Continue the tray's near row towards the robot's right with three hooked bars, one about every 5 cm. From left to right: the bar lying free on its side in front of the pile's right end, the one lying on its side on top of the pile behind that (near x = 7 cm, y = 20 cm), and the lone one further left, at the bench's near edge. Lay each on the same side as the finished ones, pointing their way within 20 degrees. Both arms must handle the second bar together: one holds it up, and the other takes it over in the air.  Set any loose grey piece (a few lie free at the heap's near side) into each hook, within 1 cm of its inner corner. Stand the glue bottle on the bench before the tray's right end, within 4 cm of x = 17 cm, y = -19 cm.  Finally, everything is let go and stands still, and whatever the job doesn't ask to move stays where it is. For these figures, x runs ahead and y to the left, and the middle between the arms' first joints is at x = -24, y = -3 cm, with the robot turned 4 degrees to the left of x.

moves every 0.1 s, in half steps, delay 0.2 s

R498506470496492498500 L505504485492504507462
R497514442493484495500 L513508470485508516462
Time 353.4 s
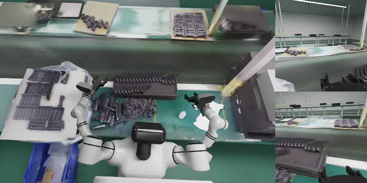C563 R597761382481558579598504521064e592749283 L442760416532526591594499467065e438751295

R502518429489480494500 L514512464481512521474
R501520428489480494500 L513514463480512520492e454486493
R503518439492482494500 L508510469483510517500e454484493
R500522439489482494500 L505512466485510519500
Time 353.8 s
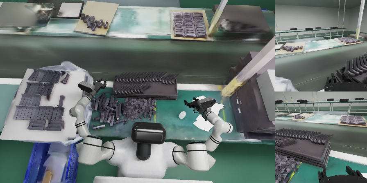C563 R596764371473562573595503532064e596748279 L446762410535538586592503461028e434750295

R499526435489480494500 L510514462483510520500
R500524445490484495500 L511512467485510519500
R499534450489482494500 L512512465483510520500
R496544450488476492500 L517514459479512521500
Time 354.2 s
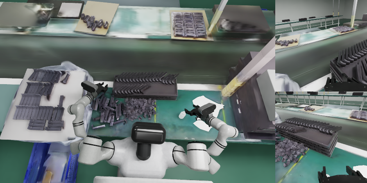C563 R595769359467569565589501545064e599746273 L448765403535553577588509454027e427747295

R497534463490486495500 L512510471486510515500
R499536480493488495500 L511510470486510517500
R495550485492484494500 L517518456478512524500
R498534491493492495500 L525518449475516527500
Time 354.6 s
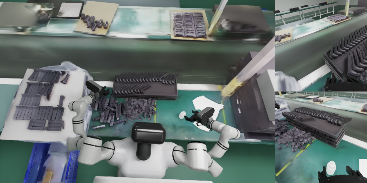C563 R594776351462574555582500557064e601745270 L451768395533566567583513446027e423744299

R500508500 L522520449477516525500
L523520451477516525500
L523522448475516527500
L525520449477516525500
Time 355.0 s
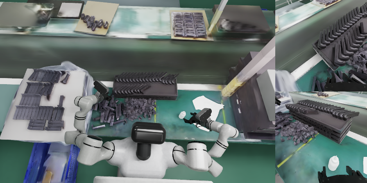C563 R594781349461577551579500561064e601745270 L456772384527582551575516435027e421740306

L525522449477516525500
L526524448477516525500
L529524448476516524500e518470551
L532526446476516524500e519466550
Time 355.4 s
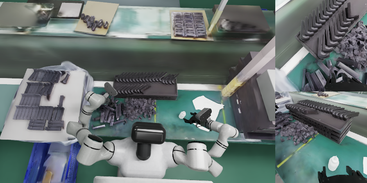C563 R594781349461577551579500561064e601745270 L461778373515593533564516425027e424735316

L526524448477516525500
L528526447477516525500
L533528447477516523500
L522516468485512513500e521474530
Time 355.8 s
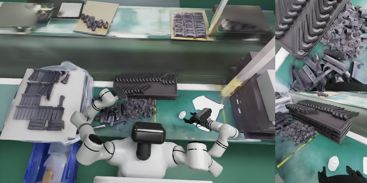C563 R594781349461577551579500561064e601745270 L467784361500599514553512416027e429730326

L519514473488508511500e511470528
L512514474488508513500
L519514473488510513500
L517512477489506509500
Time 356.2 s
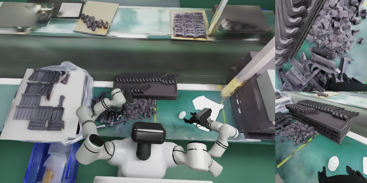C563 R594781349461577551579500561064e601745270 L471788353490599503545507411027e436727332

L514510480492506507500e511474519
L510508484492504507500e504468523
L505504490495504507500
L505504493497502505500
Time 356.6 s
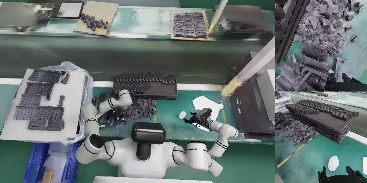C563 R594781349461577551579500561064e601745270 L474791348483598496541503409027e441725335

L508506488495504504500
L508506488495504504500e509478513
L508508488495504504500e509474516
hold
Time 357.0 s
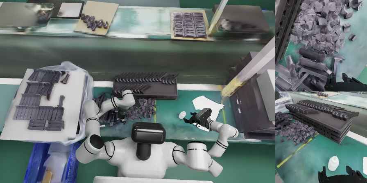C563 R594781349461577551579500561064e601745270 L475792346479598493539502408027e444722337

hold
hold
hold
hold
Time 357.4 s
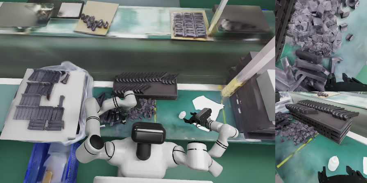C563 R594781349461577551579500561064e601745270 L476793345478597492537501407027e444720338

hold
R498504504 L498504501
R498510507 L500508503500502500500
R497512508 L501510504
R497512508 L501510504500504500500e501488507
R497512508 L503510503e501486507
R498512507 L502508506500504500500
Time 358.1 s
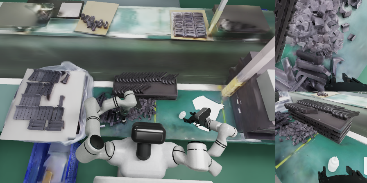C563 R593783351462577551580500561064e600746270 L476794346478597492536501407027e444719338

R498512507 L501510504
R497512508 L503510503500504500500
R497512508 L503510503
R498508507 L503508500
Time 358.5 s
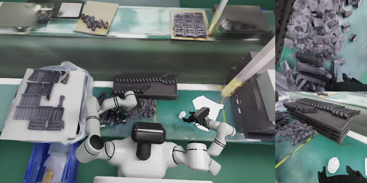C563 R593785352462577551580500561064e599746271 L476796347477597493534501406027e444718339

R497510505 L503510500
R495512507 L503512500500504500500
R495512507 L500512500
R495512507 L502512499
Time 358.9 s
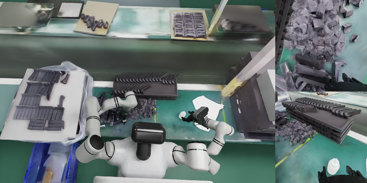C563 R592787354462577551579500561064e598747272 L476798347477597493533501406027e445719339

R495512507 L503512500
R495512507 L503512500499502498500
R495512507 L501514502
R495512507 L500514500500502500500
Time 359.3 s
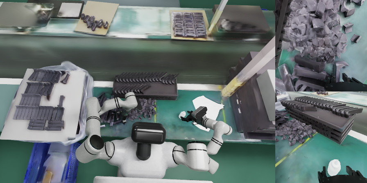C563 R591790355462577551580500561064e597748273 L476800348477597494532501405027e445720338

R494512508 L502512499
R492512507 L503510497
R494512505 L502510499
R495512507e504498499 L502512499
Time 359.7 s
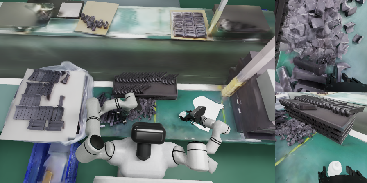C563 R590792357462577551580500561064e596748273 L476802348477597494531501405027e445720338

R494512508e506498498 L502512499
R497510505 L503512497
R500510503 L502510496
R500506500498500501464 L500506497498502501473
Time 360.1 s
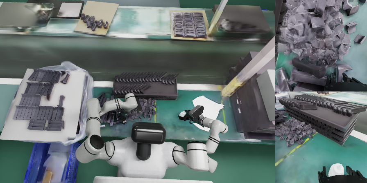C563 R589794359461577551579499561064e596748273 L476804348477597494531501405027e446721338

R500504500498500501464 L502502499498502501473
R500500500500500500475 L503500497500500500484
R502500499500500500491 L502500499500500500489
R502500499500500500491 L502500499500502500489
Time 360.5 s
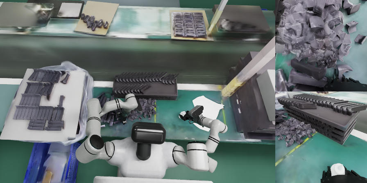C563 R589795359461577551579500561038e596748274 L476805348477597493531501405012e446722337

R500500500500500500491 L500500500500502500489
hold
hold
hold
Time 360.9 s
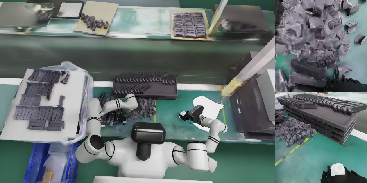C563 R589795359461577551579500561038e596748274 L476805348477597494530501405012e446721338

hold
R493488504 L502472496
R485474510 L505442493
R465474527 L507428502503500495490
R449482539 L507430508505502490490
R458490528 L501456507503502495490
R460494530 L502472514506502489490
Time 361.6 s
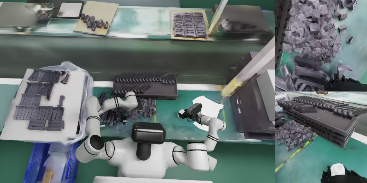C563 R584791362461577550580501560038e595749276 L478794347479598495530501404012e445718339

R451498538e494500521 L507474523509504479490
R443494539e499498520 L504476526509504479490
R456498535 L504478526511504480490e448484489
R461502534 L508478525512506477490e446486486
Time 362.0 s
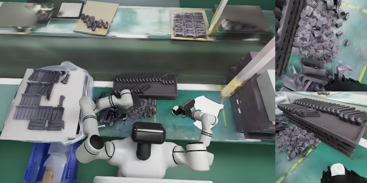C563 R574791368461577550580501561038e593749281 L479788350489599500526503404012e438715339

R458502528 L504480526509504479490
R475508519e504498507 L504480523509502479490
R486512512e513496497 L507480520509502479490
R495512507 L506484519508502482490
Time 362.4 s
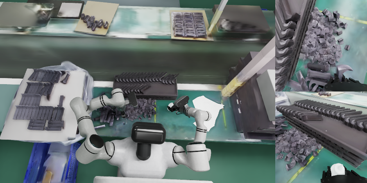C563 R566791374461577550579500561038e591750285 L481783355505600507523506403012e428713336

R498510504 L503488516507502486490
R498508501 L502488511505502488490
R498506501e516494494 L504488510505500488490
R498506501e520492493 L504490510506500489490
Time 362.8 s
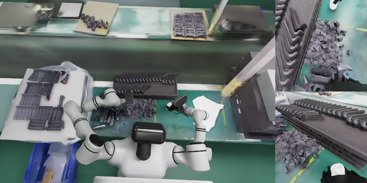C563 R565793376461577551579500561038e592749285 L483780358517598512521508403012e421714332

R506506500 L504490510505502490490
R506506500 L502490511505502490490
R500504500500500500517 L501494507502500493490
R500500500500500500517
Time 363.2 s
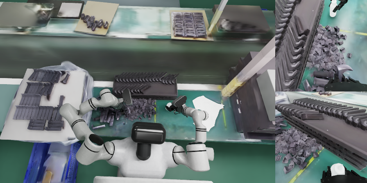C563 R565795376461577551579500561038e594748284 L484778360525596515520510403012e418715329

R500500500500500500513
hold
hold
hold
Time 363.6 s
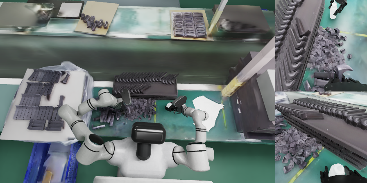C563 R565795376461577551579500561053e594748284 L484778360527595516520510403012e416715328

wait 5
R511476485 L504492505505500493490
R522452470 L509484511508502485490
R521462479 L505490509505502488490
R517460480 L505490509505500488490
R516444476498502501500 L511482509508502482490
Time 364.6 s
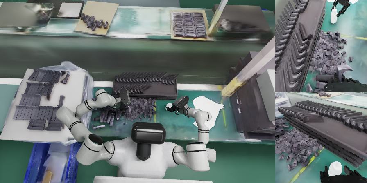C563 R567789373461577551579500561053e597747283 L485776362533593519520512403012e414716325

R517442480 L511482509508502482490
R502448485490506504479 L511480509509500479490
R486446491482512507479 L515474514512502474490
R472450498478516508485 L516474512513502473490
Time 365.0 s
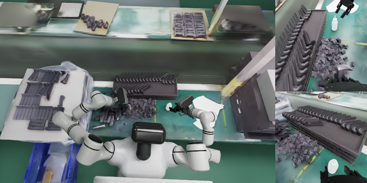C563 R570780368461578549581504559050e601745284 L487772364544587523520516403011e410718319

R466458500474518510500 L518474511512500471490
R463462503474518510500 L522472507512500471490
R463462503474520510500 L522470507512498471490
R462462502474520512500 L524470503513500470490
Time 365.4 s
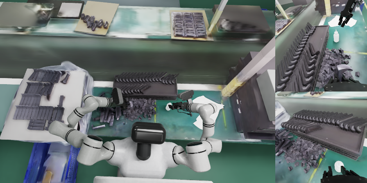C563 R564771367461583540587520544032e603739297 L491766367560574531522522405011e406724308

R462462502474518512500e502456560 L525468502513500470490
R463464500474518512500e506452556 L525468502512498471490
R466462503474520510500 L525468502513498470490
R464464502472520511500 L526468499515498471490
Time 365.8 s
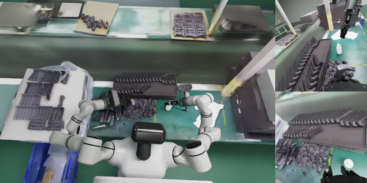C563 R556764367458586529590536524032e602732310 L495760369574556537526527407011e407731297

R462462502474520512500e497452542 L527466498513496470490
R462462502474520512500e505450536 L527464495515498471490
R464460502474520512500 L529464494515498471490
R463462503474520512500 L530462492515496471490
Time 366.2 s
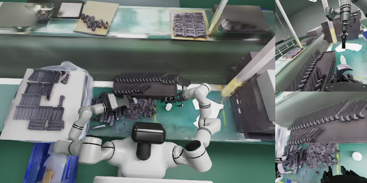C563 R549757366454587517589546500032e600724320 L500753369583536543532533411011e412738287

R463464500474520512500 L531462489515496471490
R460462500472520514500e497458524 L531462487516496473490
R460462500472520514500e500456521 L532462485518496471490
R466460503474522512500 L532462482519496473490
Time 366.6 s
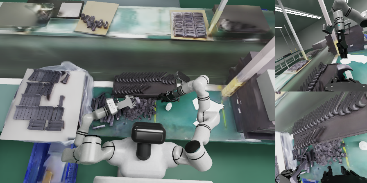C563 R541750366448585507582552476032e598717326 L506745367586514548540538417011e422745278

R463462500472522511500 L533460480517496474490
R460462500472520514500 L528462481516498476490e539508472
R460462500472520514500e491472514 L525468483514498480490e525504481
R465468499475518511500e497476508 L512484492506498489490
